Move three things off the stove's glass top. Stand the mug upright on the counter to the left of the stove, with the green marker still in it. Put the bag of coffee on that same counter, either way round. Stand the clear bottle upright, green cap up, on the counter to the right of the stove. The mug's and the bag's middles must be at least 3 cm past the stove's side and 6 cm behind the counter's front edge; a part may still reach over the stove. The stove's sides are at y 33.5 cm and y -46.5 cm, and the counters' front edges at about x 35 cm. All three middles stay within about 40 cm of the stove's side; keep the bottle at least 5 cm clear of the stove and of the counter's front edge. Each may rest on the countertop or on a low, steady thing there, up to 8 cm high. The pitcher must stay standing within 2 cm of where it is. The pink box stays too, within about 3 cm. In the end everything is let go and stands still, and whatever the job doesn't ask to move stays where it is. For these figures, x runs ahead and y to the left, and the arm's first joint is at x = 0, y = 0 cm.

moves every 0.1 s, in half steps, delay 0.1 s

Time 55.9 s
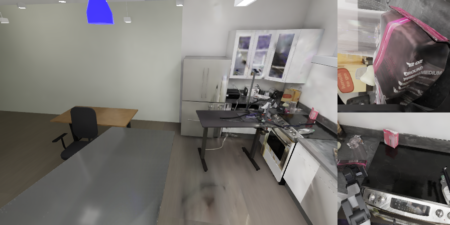C525 R999807936589535528472593475060

R470468479518512498500
R459462475520512496500
R451454471520512492500
R453448471520512488500
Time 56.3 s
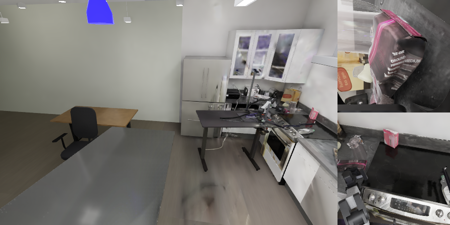C525 R999807933588539528467591475059

R453436475512510482500
R452424481504506478500
R452406495485496470496
R454392507469490463500
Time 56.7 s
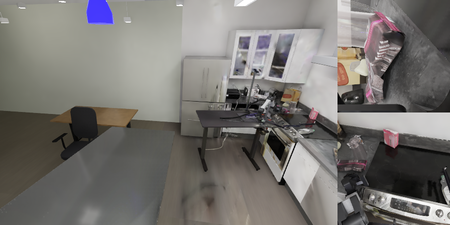C525 R996807929586543527466588467058

R458374517459484457500
R464352521457482453500
R475340523457484447500
R487332524459486443500
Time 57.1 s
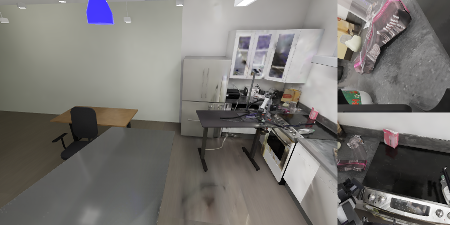C525 R978805932581549531482572433053

R501344532461488443500
R505364536461492445500
R515388548461494449500
R523398561463498449500
